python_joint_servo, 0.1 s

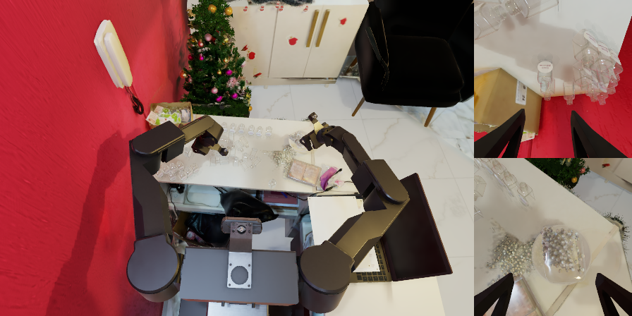R joints -68 44 80 -59 -72 23 38, 615 -285 145, 49 38 -79, 63 -78 2, 84. L joints 82 -18 -105 57 54 -63 -78, 545 194 135, 15 48 -87, -95 32 1, 46. Camera -93 6 1211, 48 1 -88, 4 -100 1
right.servo_j([-1.182, 0.762, 1.388, -1.022, -1.263, 0.406, 0.659])
right.gripper.move(0.084)
left.servo_j([1.433, -0.311, -1.825, 0.993, 0.950, -1.094, -1.358])
left.gripper.move(0.046)

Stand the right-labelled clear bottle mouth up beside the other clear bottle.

right.servo_j([-1.176, 0.763, 1.387, -1.032, -1.269, 0.415, 0.670])
left.servo_j([1.443, -0.316, -1.824, 1.000, 0.946, -1.092, -1.362])
